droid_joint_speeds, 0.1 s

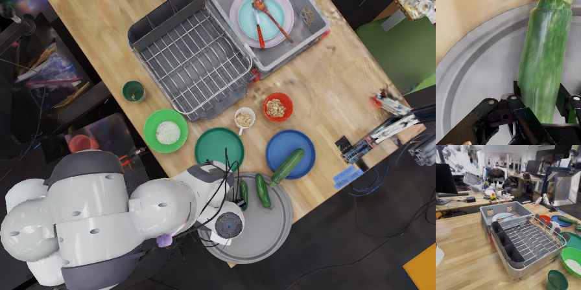R joints -1 29 -16 -143 41 169 30, 398 -185 22, 1 0 -100, 100 4 1, 41. Camera 438 -36 1140, 3 6 -100, 90 -43 0

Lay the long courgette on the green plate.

[0.34, -0.23, -0.40, -0.08, -0.29, -0.22, 0.24, 0.99]
